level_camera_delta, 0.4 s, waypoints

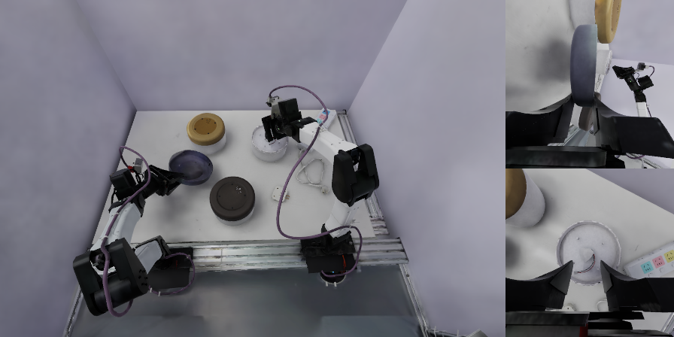R 97 719 605, -36 67 65, 88 1 48, 59. L -274 730 387, 48 40 78, 34 -90 26, 36. Camera 857, 1 86 51, 100 -2 0

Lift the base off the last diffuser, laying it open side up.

R499486511510509503499 L502536493490495487464
